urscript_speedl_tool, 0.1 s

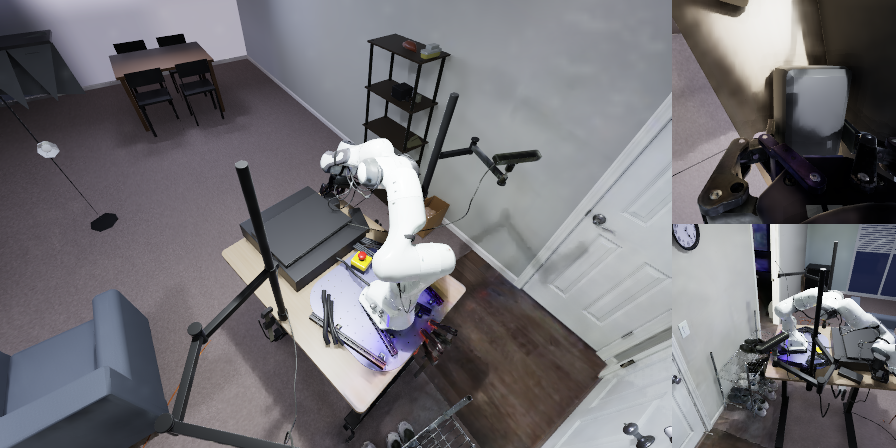R -36 1106 1202, -28 95 -13, -86 -31 -40, 77. Camera 1141, 0 73 68, 100 0 0

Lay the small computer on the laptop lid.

speedl(in_tool([-0.003, 0.041, -0.137, 0.00, 0.00, 0.00]), a=5)
rq_move(146)
